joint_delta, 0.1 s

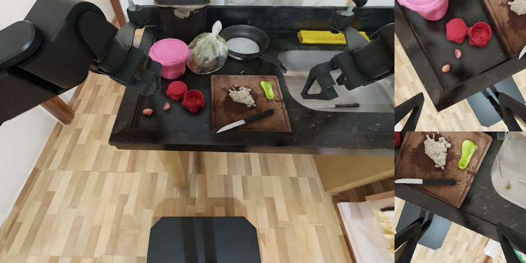R joints -47 57 47 -124 -64 -31 89, 495 -254 191, 30 13 -95, 40 -92 0, 99. L joints 57 -44 -62 123 59 40 -88, 517 160 193, 33 -18 -93, -48 -88 -1, 99. Torso joints 14. Base. Camera 217 26 479, 50 1 -86, 0 -100 -1

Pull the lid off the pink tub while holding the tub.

B509504500
